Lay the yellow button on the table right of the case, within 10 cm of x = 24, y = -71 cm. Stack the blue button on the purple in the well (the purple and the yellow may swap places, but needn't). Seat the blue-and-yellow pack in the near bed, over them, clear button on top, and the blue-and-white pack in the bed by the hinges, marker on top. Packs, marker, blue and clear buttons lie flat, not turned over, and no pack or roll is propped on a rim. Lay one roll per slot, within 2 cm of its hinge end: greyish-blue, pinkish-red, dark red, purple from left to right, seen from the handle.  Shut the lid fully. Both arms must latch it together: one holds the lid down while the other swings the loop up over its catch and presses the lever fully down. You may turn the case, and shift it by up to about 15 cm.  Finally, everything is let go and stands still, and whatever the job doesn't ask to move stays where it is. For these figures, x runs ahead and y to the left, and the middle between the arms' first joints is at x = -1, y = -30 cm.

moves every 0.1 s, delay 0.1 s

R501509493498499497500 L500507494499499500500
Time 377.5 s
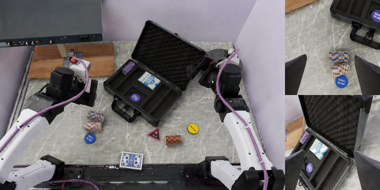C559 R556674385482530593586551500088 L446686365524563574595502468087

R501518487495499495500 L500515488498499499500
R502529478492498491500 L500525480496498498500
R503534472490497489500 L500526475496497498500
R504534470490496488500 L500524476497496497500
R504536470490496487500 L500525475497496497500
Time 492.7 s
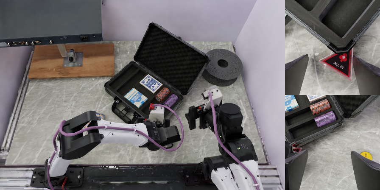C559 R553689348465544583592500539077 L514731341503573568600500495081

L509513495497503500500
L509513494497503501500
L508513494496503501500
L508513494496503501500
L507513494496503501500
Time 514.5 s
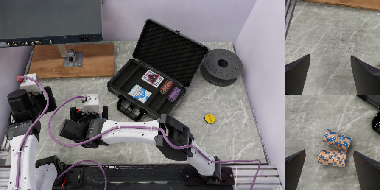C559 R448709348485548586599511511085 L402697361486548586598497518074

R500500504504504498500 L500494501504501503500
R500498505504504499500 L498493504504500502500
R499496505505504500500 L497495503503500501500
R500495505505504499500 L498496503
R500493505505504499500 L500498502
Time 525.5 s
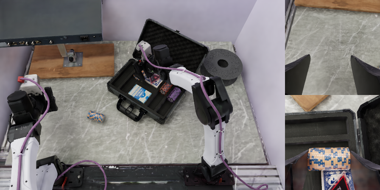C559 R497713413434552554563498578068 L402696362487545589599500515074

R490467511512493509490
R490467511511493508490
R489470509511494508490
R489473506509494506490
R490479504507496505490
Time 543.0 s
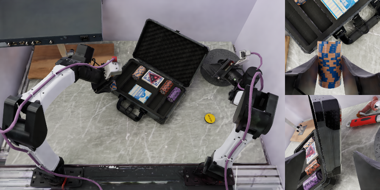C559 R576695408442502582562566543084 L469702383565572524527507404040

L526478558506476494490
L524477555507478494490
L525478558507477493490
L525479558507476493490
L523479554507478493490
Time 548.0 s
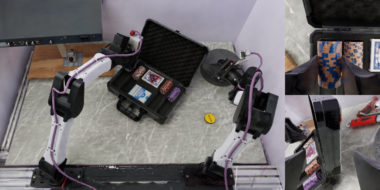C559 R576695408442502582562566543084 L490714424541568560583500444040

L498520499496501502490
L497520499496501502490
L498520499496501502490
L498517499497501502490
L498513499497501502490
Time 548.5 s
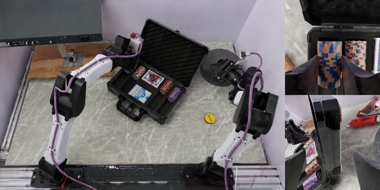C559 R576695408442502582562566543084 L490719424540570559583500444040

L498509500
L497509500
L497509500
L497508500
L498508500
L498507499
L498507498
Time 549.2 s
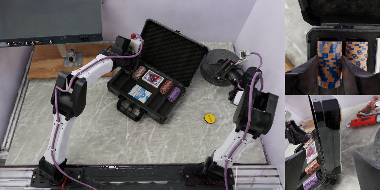C559 R576695408442502582562566543084 L490719425540571558582500443040

L497507497
L497507497
L497507497
L497507497
L497507497
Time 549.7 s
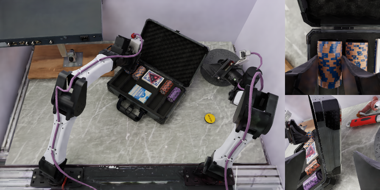C559 R576695408442502582562566543084 L490719425541571558582500443040

L497507497
R498501505500501500489 L497507497498500501515
R496503511500501500489 L498506497498500501515
R491504518500501500491 L495504493498500501513
R487504525 L491502490499499502507
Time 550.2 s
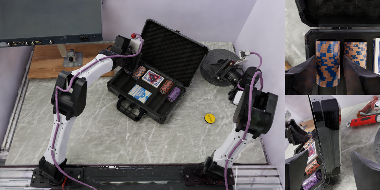C559 R576696409442502581562566543074 L491719425542570557581499442049

R484501526 L487498482
R483500525 L483493474
R483499523501503500500 L481485470498498501500
R483500522500503500500 L482475472500499500500
R485501522499503500500 L488461480504499497500
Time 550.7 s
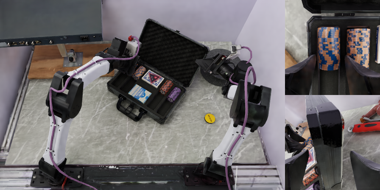C559 R568696417440501580561565545074 L486719420540572557581500442053

R487500522499504500500 L493446488509499495500
R493500517499504500500 L495443489511499494500
R498502511499504500500 L494447487512499493500
R501503506498503501500 L489460478510498494500
R503503505499503501500 L486469474510498494500
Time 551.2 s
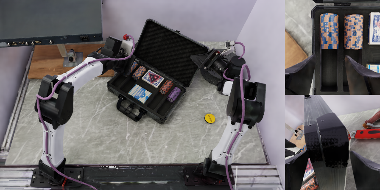C559 R563696422441501580562564545074 L482710413541570559582501442053

R502502504 L483471470511497493500
R502501504 L482469468512497492500
R501499503 L481466468514497491500
R501498502 L482464470514496491500
R500498501 L489468481513497491500
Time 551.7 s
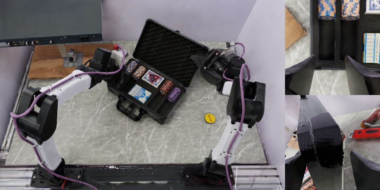C559 R564697423442502582563565543074 L473709398541568561582501443053

L489471480512497491500
L487475477511496492500
L487480476509496492500
L486476474510496492500
L485475474511496491500
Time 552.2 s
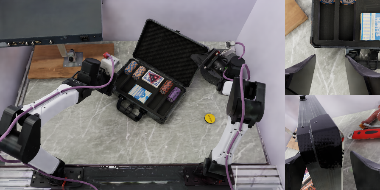C559 R564697424443502582563565542074 L467705386542563566583502444053

L486480476509496492500
L485480473509496492500
L485480472509496492500
L486486474508497493500
L485485471508497493500
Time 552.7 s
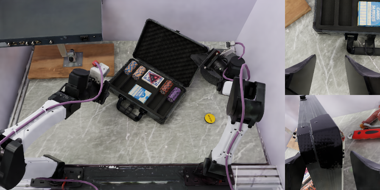C559 R564697424443502582563565542074 L460701375543556571584502447053

L485488471506497493500
L486493472504497494500
L488494474503497494500
L491497477502498494500
L491501478501498495500
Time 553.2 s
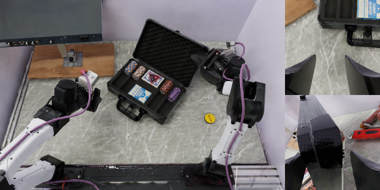C559 R564697424443502582563565542074 L454696366543548576586503449053

L492501480501499495500
L495501483500499495500
L497502485500499496500
L498503487500499496500
L497503487500499496500
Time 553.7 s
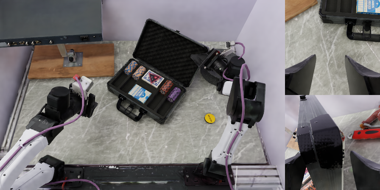C559 R564697424443502582563565542074 L451695361543547577587503450053

L497502488500499496500
L498502489500499496500
L499502492500499496500
L501504494500500496500
L502504495500500496500
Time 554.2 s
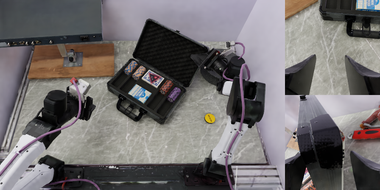C559 R564697424443502582563565542074 L449695358543546578587503450053

L502503496500500496500
L502501497500500496500
L502500497501500496500
L502500498501499496500
L502500499501499497500
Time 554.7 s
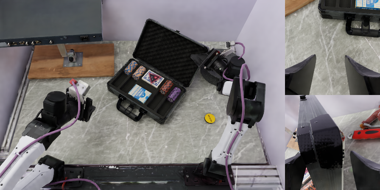C559 R564697424443502582563565542074 L449696357544546577587501450053

L503497501
L502496503
L501496503
L501497503
L500498502
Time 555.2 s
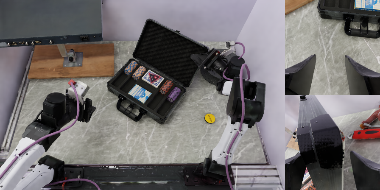C559 R564697424443502582563565542074 L449696356544545578587499451053

hold
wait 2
R497496496503499495500
R494492492506498491500
R490487485510497485500
R487483479514496480500
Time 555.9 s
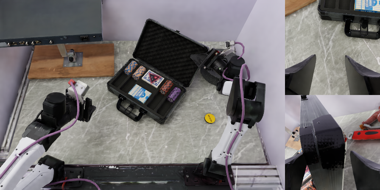C559 R564696423442501582565562545074 L449696357544544578587499451053

R484486473514495477500
R483490472514495475500
R481491471514494474500
R480492469514494473500
R479495468514494472500
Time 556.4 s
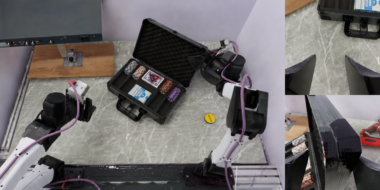C559 R559688416440503580575536556074 L449696357544544578587499451053

R479497468514494472500
R479500468514494472500
R479503467514493473500
R479506467513492473500
R480509466512490473500
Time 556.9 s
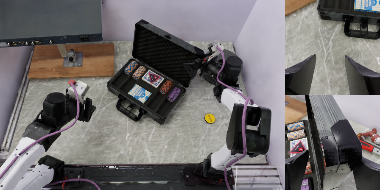C559 R553684406437508577578501563074 L449696357544544578587499451053

R481513467511488473500
R481517467509487473500
R482523466508486474500
R481527464506485474500
R481532463506484475500
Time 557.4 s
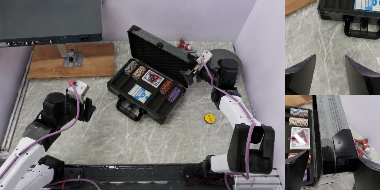C559 R546681396432515572565466568074 L449696357544544578587499451053

R481536462506484475500
R481540463507484476500
R482543463508484477500
R484544466509485479500
R486543468511486480500
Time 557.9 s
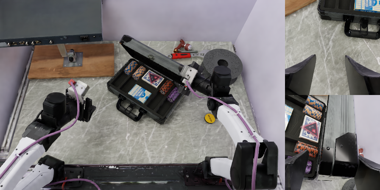C559 R538685385425524562539440570074 L449696357544544578587499451053

R489538473511488483500
R491533476512489486500
R492530478515489488500
R493526480519488489500
R492523480522487490500
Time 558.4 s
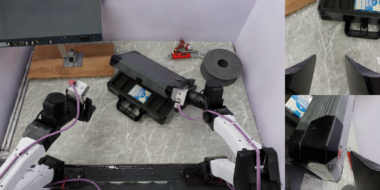C559 R533697375421529553516426565074 L449696357544544578587499451053

R491519482523486492500
R492513485523487494500
R492508487522488496500
R492505489520490497500
R493505490517491498500
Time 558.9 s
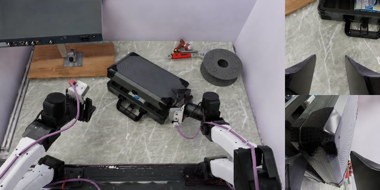C559 R531705368417527549501413550074 L449696357544545578587499451053

R494504491515492499500
R494503491513492500500
R495503490512493500500
R495502490512493500500
R495502490511493500500
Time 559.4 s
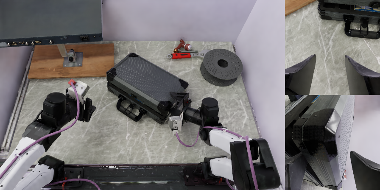C559 R530708367415523547497408538074 L449696357544545578587499451053

R495503490510493500500
R496504489510493500500
R497503487510493501500
R500502486508494501500
R502500485506494501500
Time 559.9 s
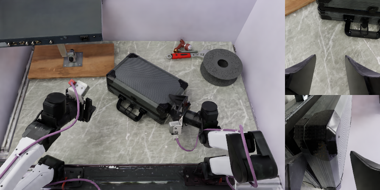C559 R530710365413520546494405531074 L449696357544545578587499451053

R505497486505494501500
R507497486504495501500
R507498486503496501500
R507501486502497500500
R505503488501497500500
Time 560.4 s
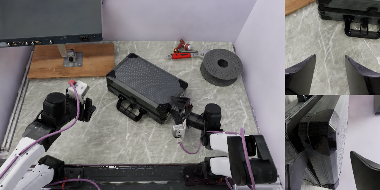C559 R532709363412518544494404527074 L449696357544545578587499451053

R505504488
R506506488
R507506487
R507506487
R504510487497498500500
